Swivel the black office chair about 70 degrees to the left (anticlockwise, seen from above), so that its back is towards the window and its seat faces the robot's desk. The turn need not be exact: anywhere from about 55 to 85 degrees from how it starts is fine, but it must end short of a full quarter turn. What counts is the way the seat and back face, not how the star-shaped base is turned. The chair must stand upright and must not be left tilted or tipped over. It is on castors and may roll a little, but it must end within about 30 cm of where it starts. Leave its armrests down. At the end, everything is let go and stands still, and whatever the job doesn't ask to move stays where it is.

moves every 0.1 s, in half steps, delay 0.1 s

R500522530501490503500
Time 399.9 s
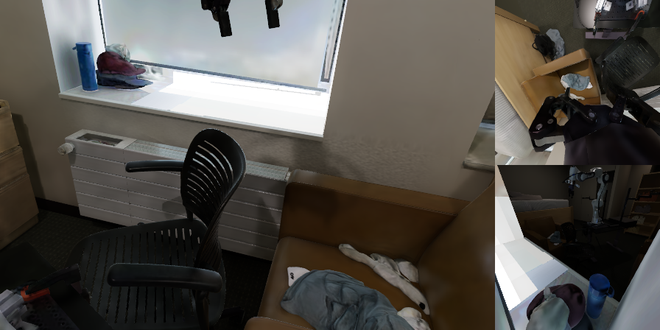C529 R505518386524596486422527556087e412454304

R498544560501482507500
R499578601502470510500
R500604633502460514500
R502622648501456516500
R504626653501454516500
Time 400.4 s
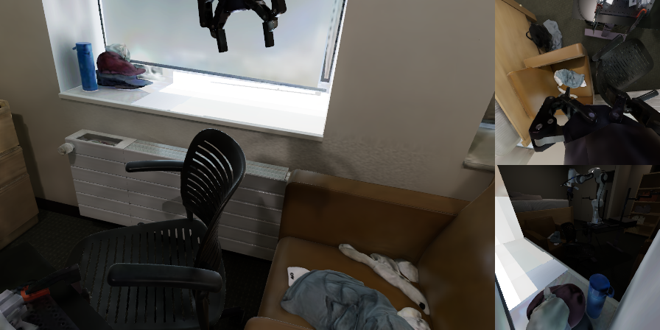C529 R504529399522597490413524544087e417454311

R508626653502452517500
R508624653502452517500
R510626650502452517500
R512628646502452517500
R510636641502452517500
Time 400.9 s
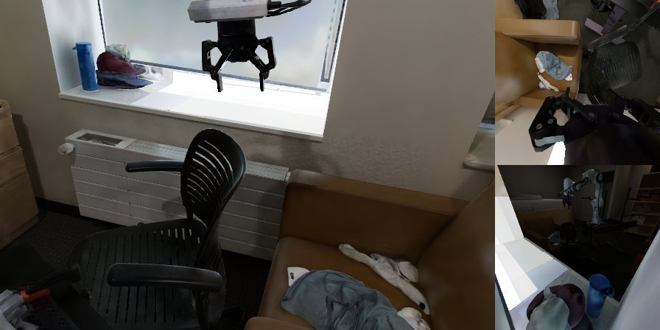C529 R503555424514599495402514516087e431457330

R510642636504452518500
R510650627504452518500
R511656621505452516500
R512636599504460513500
R513614579505466512500
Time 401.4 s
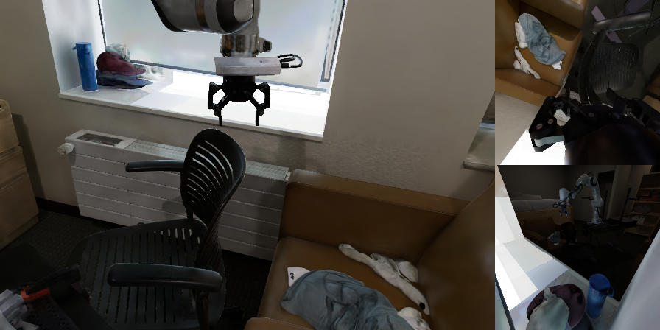C529 R502583444505600497401504486087e443468351

R514566555506480510500
R515526537506488505500
R513498527507494504500
R508486520507496504500
R505486516505498503500
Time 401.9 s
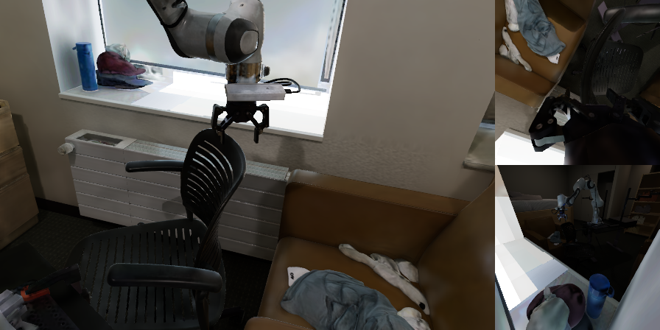C529 R504596451501600497403501475087e450477359

R502490513505498503500
R503494508
R500498504
hold
hold
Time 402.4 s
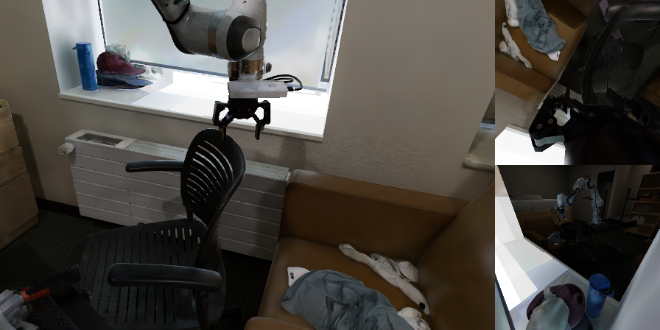C529 R504594452500600500403500474087e450477359

hold
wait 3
R494532503
R485562508
R485582508
R488590505
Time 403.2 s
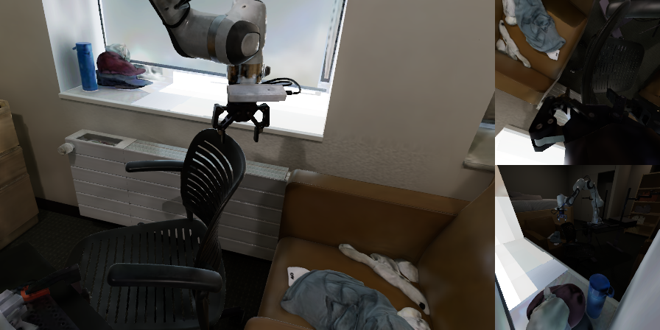C529 R503598453500600500404500473087e451478360

R492576503498502499488
R496560500499502497488
R499540502499502497474
R501526503500502496484
R501512503500502496460
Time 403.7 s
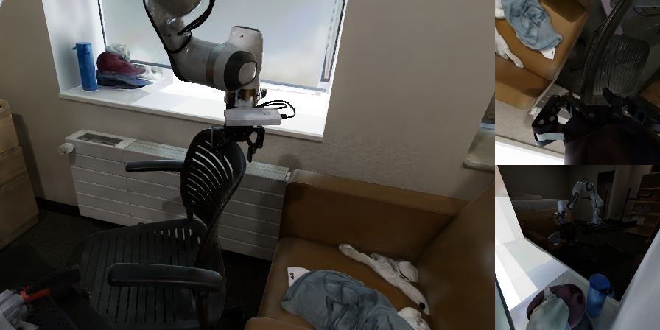C529 R502611453498600500404498473070e454484364

R501504503498502495460
R500500500497502496460
R500500500497502496460
R500500500497502496460
R500500500497502496467
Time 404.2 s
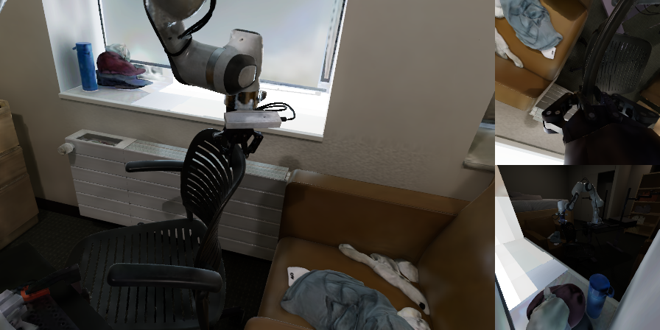C529 R502613454498600501404499474029e454484365

R494500499497500496474
R494500499497500496474
R495500497497500496474
R495500497
R495500497
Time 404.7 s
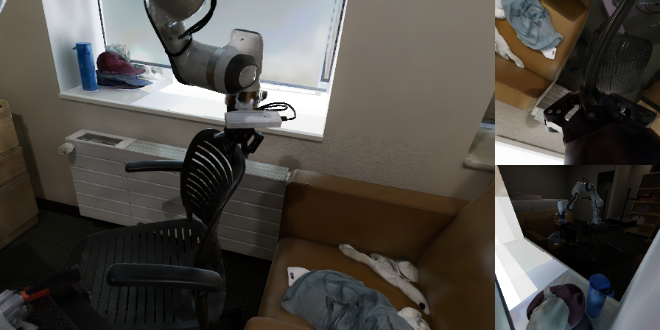C529 R502612454499600501403499474025e454485365

R495500497
R497500496
R498500495
R501500494
R502500492
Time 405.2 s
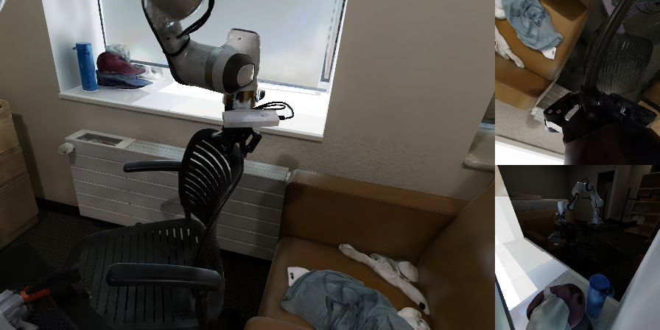C529 R501612455500600500403500474026e454485365

R504500493
R504500493
R504500493
R504500493
R504500493
R504500493
R504500493
R504500493
R504500493
R504500493
R500500504498494499490
R497500514498488499490
R488500536498478499490
R481500558499468502490
R468500583501458503490
R456500601500450504490
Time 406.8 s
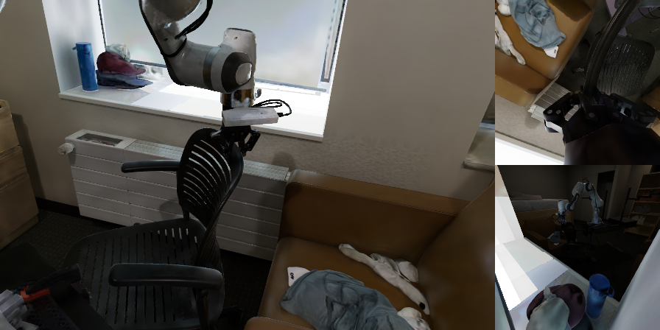C529 R501612457502600500406502467027e453486366

R459500591500458504490
R451500594499456506490
R448500595501456507490
R458500580501464507490
R453500582501462507490
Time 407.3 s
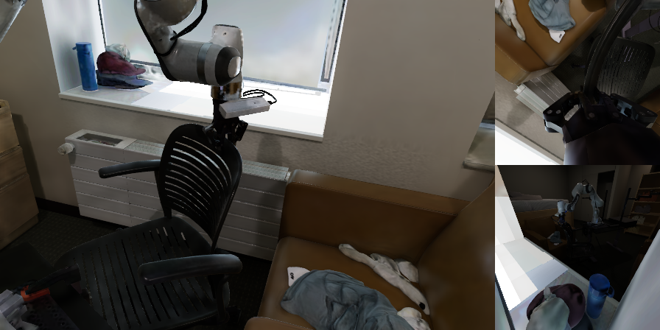C529 R493612469503600499418502443027e452491372

R447500585501458507490
R453500573500464509490
R444500572500462509490
R437500573500458509490
R445500562500466509490
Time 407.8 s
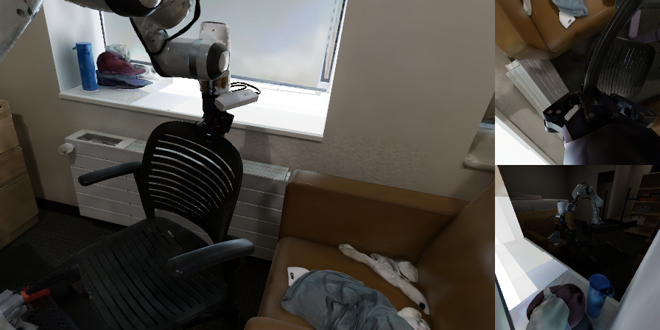C529 R484612480504600500433502426027e450497376

R436502562500462509490
R428502560498460508490
R440502550500466509490
R431502550498464508490
R425502549499460511490
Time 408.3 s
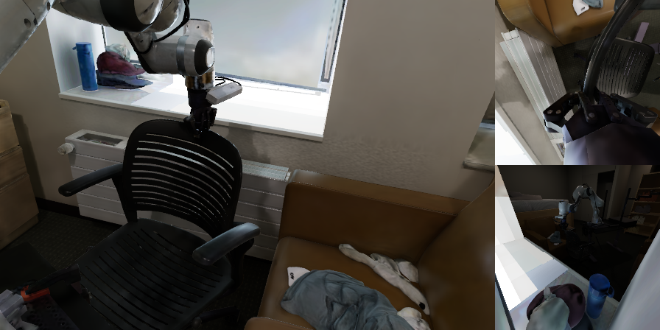C529 R473612489504600500452502412027e447501380

R438502540499468511490
R433502537499466511490
R436502532499468511490
R438502528497468510490
R454502523497478510490
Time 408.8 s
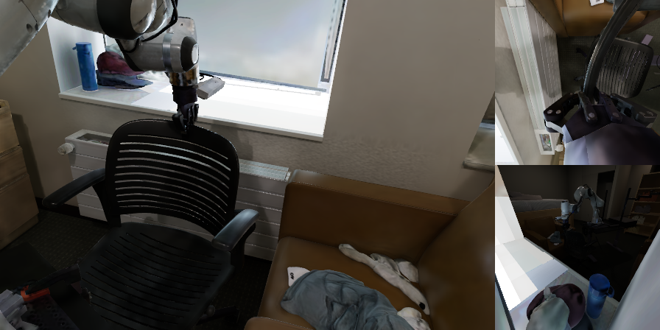C529 R461612494504600500473501404027e443504383

R459502517497480510490
R466502514499484511490
R471502512499484511490
R474502511499486511490
R477502510499488511490
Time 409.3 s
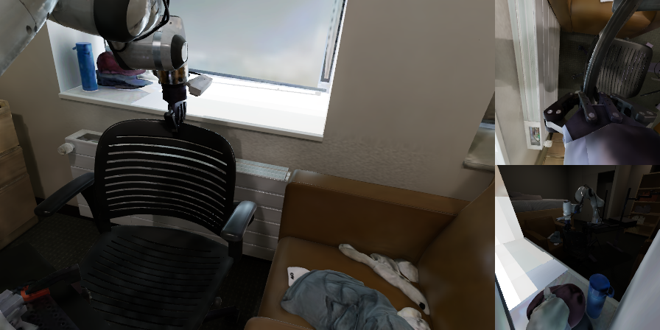C529 R453612496505600500485501401026e441505384

R477502509499488511490
R479502509499490511490
R479502509499490511490
R482502509499492511490
R487502507499494511490
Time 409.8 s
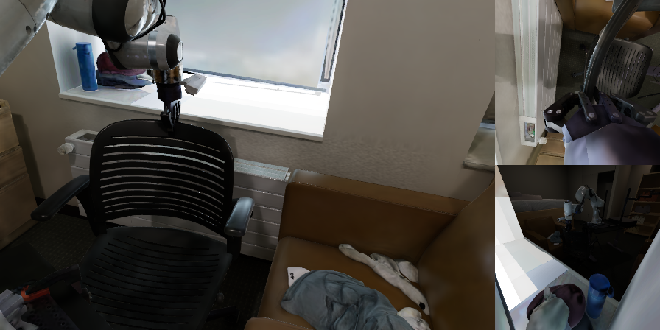C529 R449612497504600500492501400026e440505384

R492502507499496511490
R495502506499498511490
R497502505499500511490
R499502506499500511490
R499502506499500511490
R499502506499500511490
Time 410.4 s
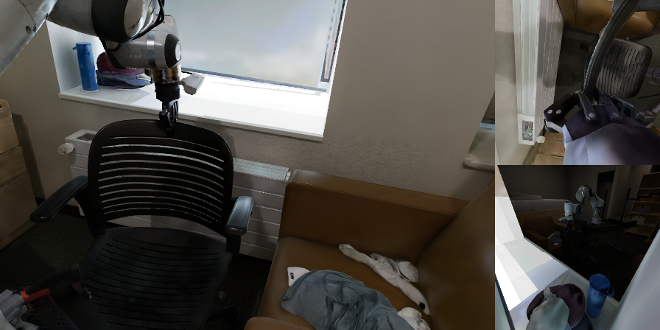C529 R448612497504600500494500400026e440505384

R499502506500500509490
R499502506501502507490
R499502506502504505490
R499502506502504505490
R496502507503504504490
